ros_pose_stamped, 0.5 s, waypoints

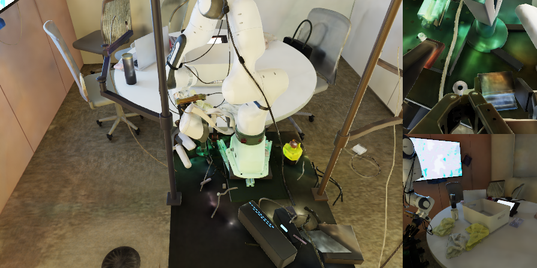R 145 236 21, -70 -29 -65, -38 93 0, 45. Camera -951 201 955, 76 0 -64, 0 -100 0
pose: {position: {x: 0.1450, y: 0.2361, z: 0.0213}, orientation: {x: 0.174, y: -0.892, z: 0.080, w: 0.410}}
gripper: {position: 0.0447}

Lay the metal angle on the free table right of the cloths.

pose: {position: {x: 0.1783, y: 0.2372, z: 0.0685}, orientation: {x: 0.172, y: -0.893, z: 0.078, w: 0.409}}
gripper: {position: 0.0052}
